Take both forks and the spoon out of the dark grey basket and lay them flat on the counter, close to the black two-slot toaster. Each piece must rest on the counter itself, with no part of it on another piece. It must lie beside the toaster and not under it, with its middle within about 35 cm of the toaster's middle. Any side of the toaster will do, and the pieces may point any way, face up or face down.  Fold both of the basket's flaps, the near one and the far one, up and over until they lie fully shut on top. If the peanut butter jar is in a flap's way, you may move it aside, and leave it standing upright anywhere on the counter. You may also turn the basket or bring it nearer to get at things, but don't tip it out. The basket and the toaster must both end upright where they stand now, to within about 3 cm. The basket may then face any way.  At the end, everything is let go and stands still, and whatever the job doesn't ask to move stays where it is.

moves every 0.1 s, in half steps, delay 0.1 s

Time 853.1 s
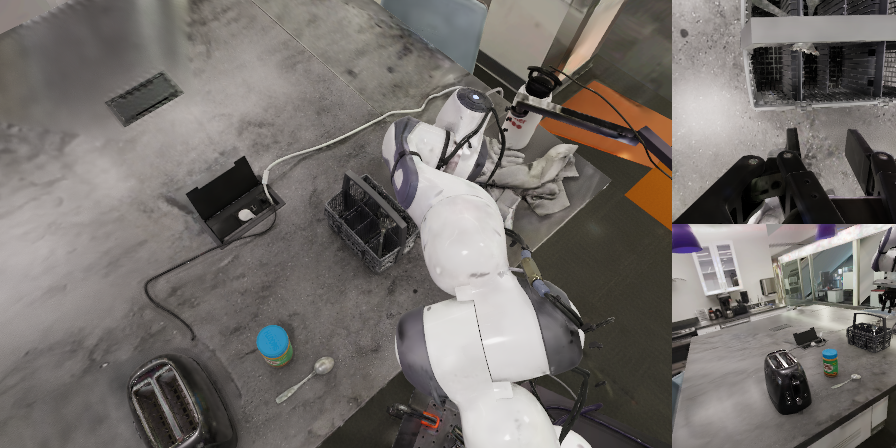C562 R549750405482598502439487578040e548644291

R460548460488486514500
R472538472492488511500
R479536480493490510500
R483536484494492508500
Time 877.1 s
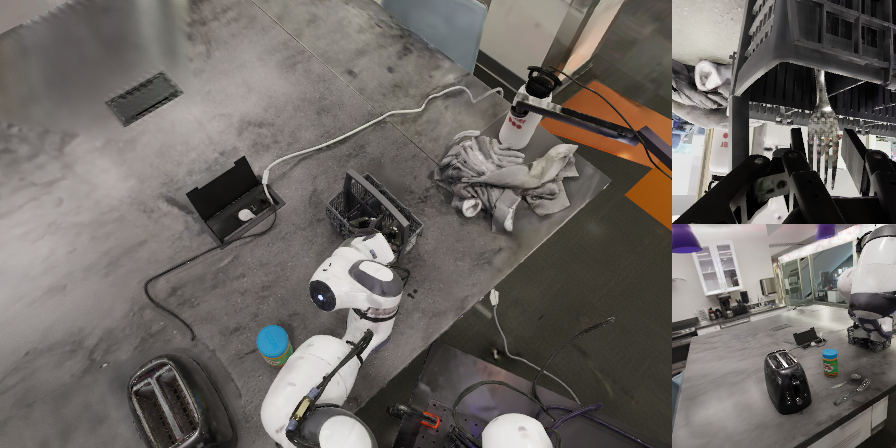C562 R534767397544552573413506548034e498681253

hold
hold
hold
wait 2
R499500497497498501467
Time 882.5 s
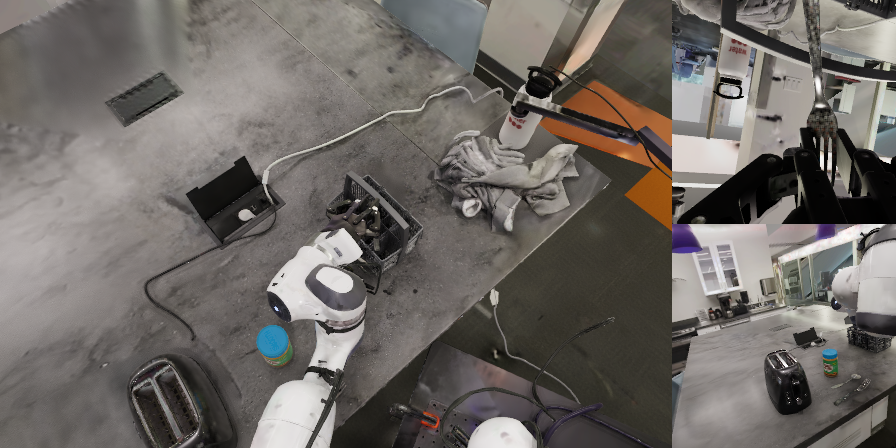C562 R522734392554530579416516551021e498683231

R425568453459512530490
R423570452456512531490
R422572454456512531490
R426568456457512529490
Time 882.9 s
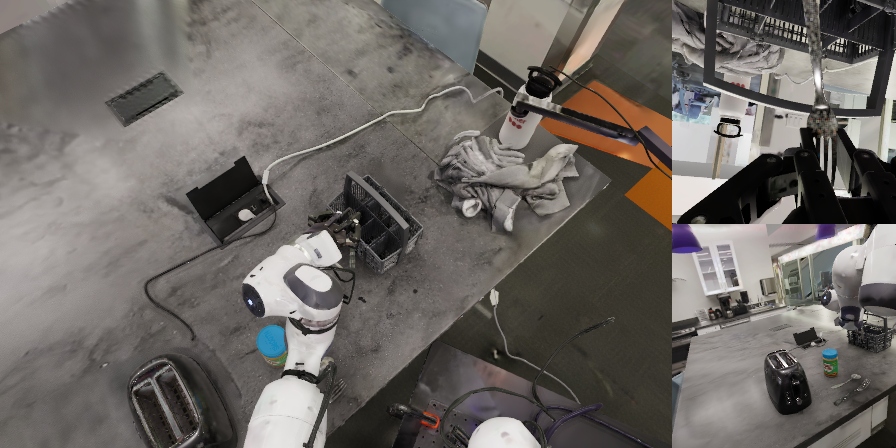C562 R510743387553547570417513555021e502672234

R422568454456510531490
R419568452456510531490
R422564451457510529490
R418562450457510529490
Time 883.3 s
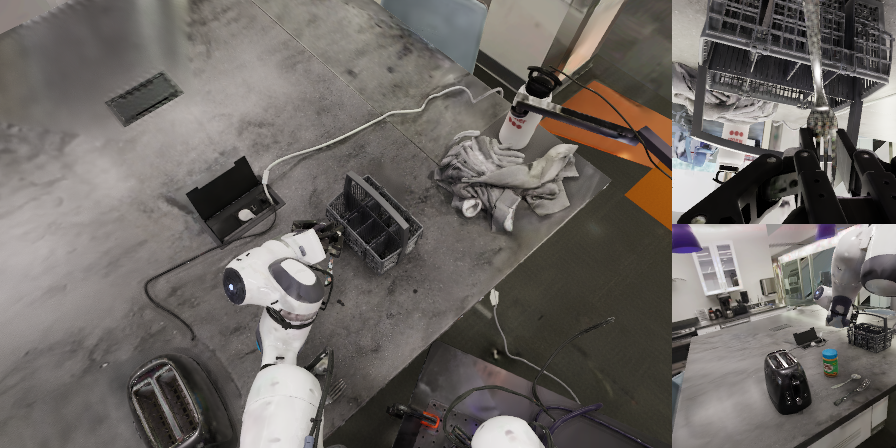C562 R501751383551561561419511557021e504666240

R416562449457510529490
R419558448458508528490
R417558447457508529490
R416558446457508529490
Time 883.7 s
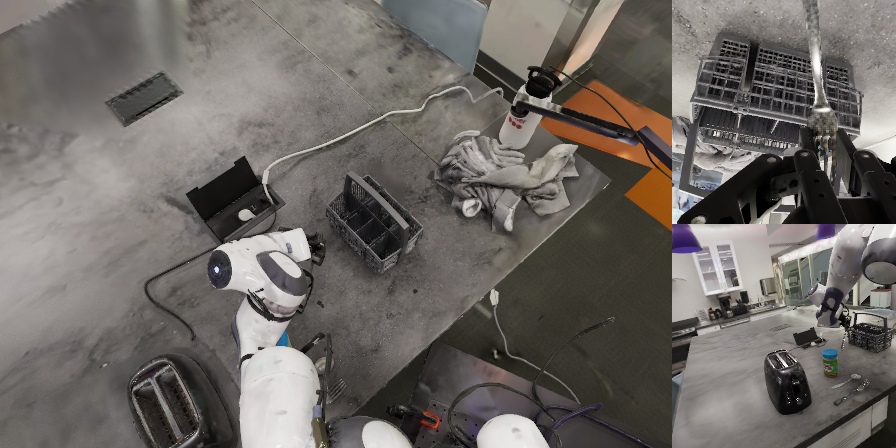C562 R491759378545575548421510560021e507662248

R418554445458508528490
R416554444458508528490
R413554442458508528490
R417550442461506527490
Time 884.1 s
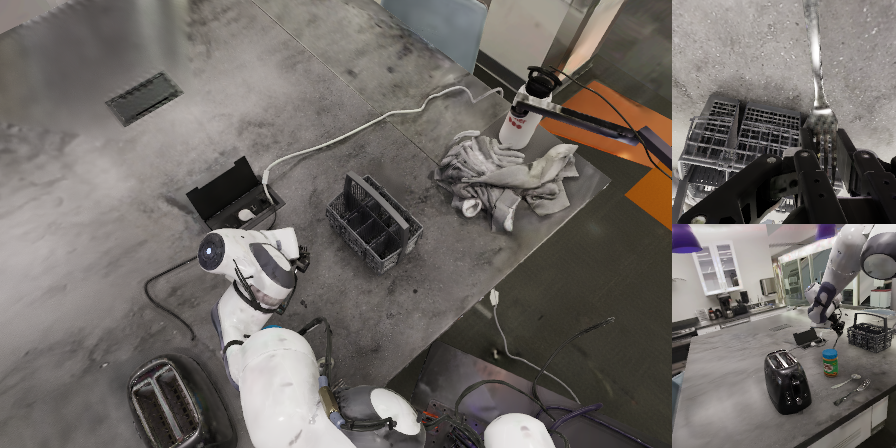C562 R479768373537587532423509563021e508661257

R416550441460506528490
R414550441460506528490
R416548441461506527490
R417552442462506525490
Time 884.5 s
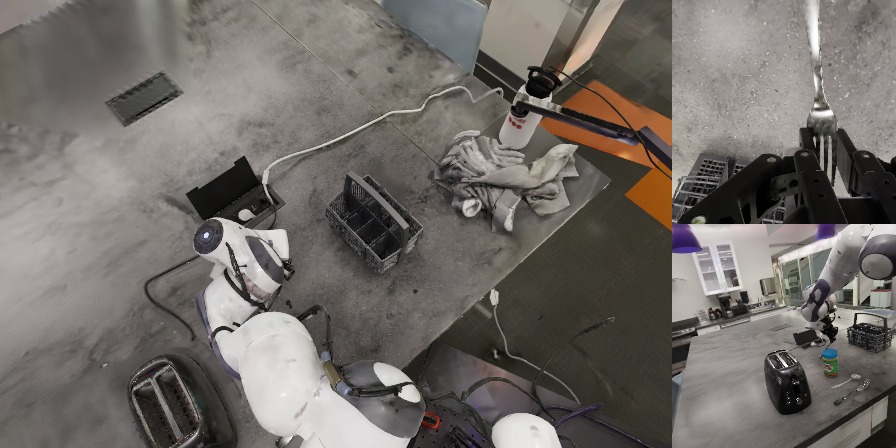C562 R469775368528594519425509565021e509663263

R419558443462506525490
R420564446464506524490
R436574454470504518490
R451574460477500513490
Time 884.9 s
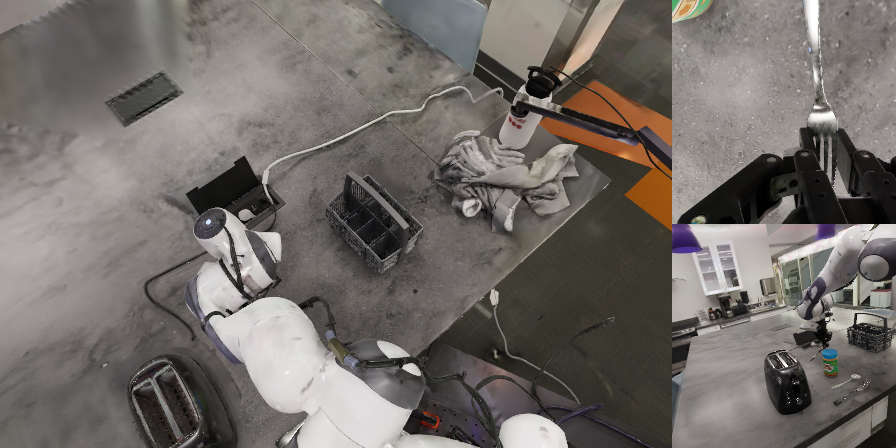C562 R459782363517598504427510568021e509666270

R462570464482498508490
R471552469486498506490
R474542472490498506490
R477536474490498506490
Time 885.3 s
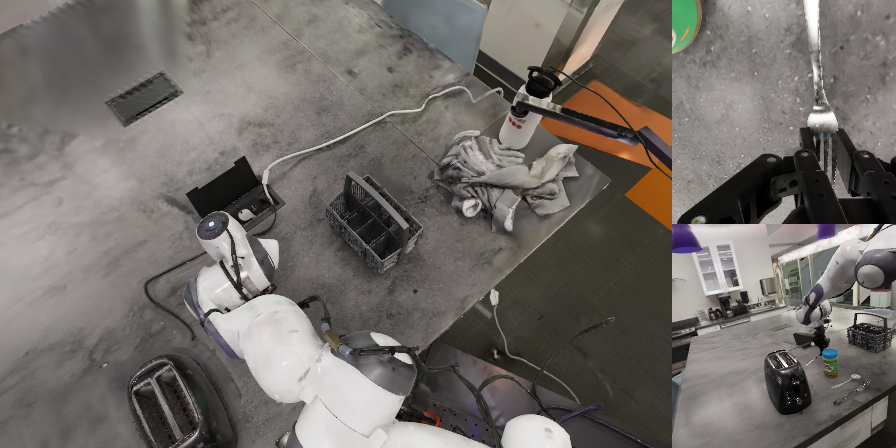C562 R456791360515599499428512568021e508671274

R479534475493498505490
R483534477493498505490
R483534477493498505490
R482532479493498505490
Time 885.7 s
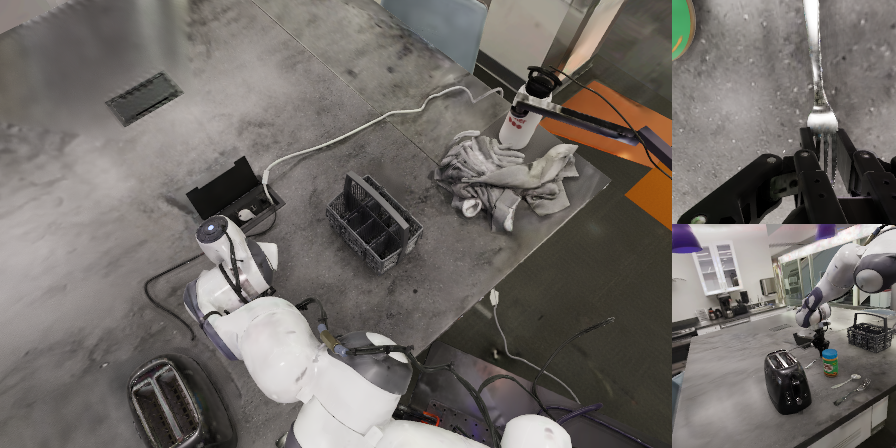C562 R455795359515599498427513568021e507674274

R481532481494498506490
R483532482494498506490
R483526482494498506490
R482520483494498508490
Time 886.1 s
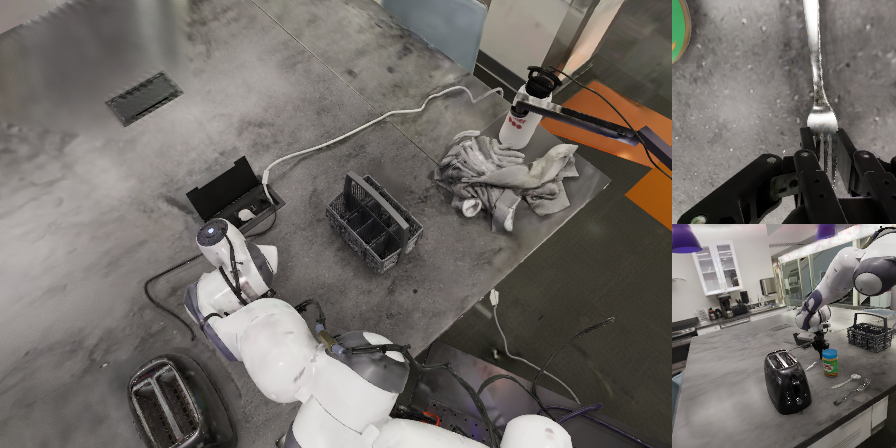C562 R455798359516599497427514567021e506675275

R482516483495498509490
R483512484495498509490
R484512483496498507490
R485512481494498506490
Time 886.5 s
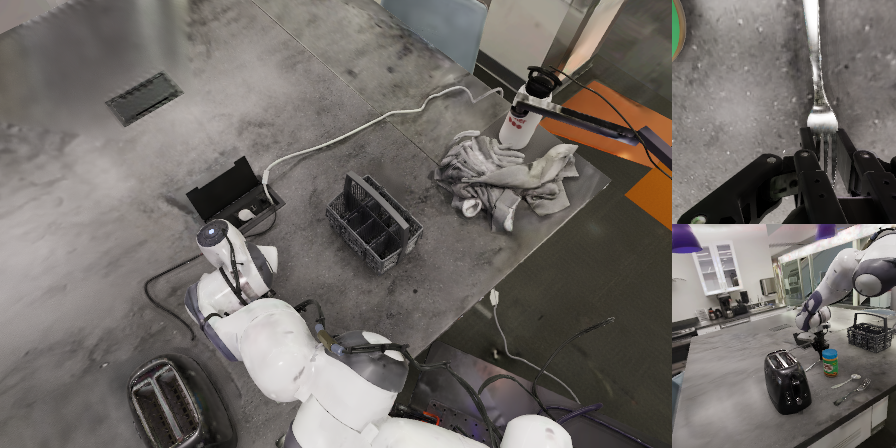C562 R454798359515599497427513567021e506676275

R488510484494498506490
R494508490
R499504497
hold
